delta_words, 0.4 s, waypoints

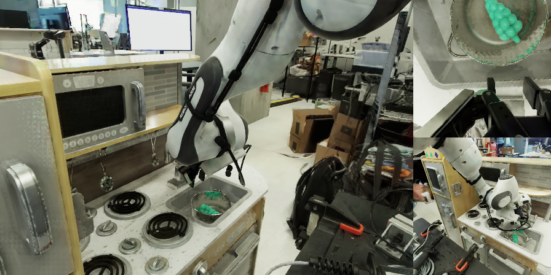R -13 436 746, -7 94 34, -74 18 -65, 36. Camera 496, 2 36 93, 100 -4 0

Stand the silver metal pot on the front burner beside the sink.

R left 9 down 27 near 38 tipnear 11 cw 23 open 1
